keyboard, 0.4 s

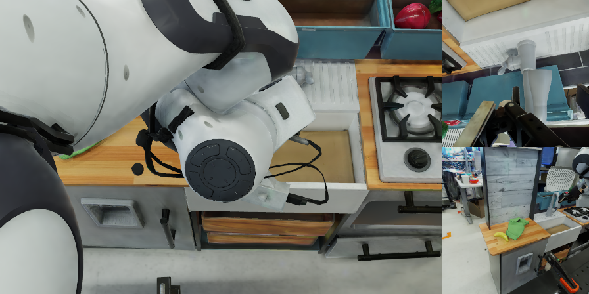R 62 737 411, 18 74 64, -96 0 28, 63. Camera 922, 0 91 41, 100 0 0

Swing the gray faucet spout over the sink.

> d1
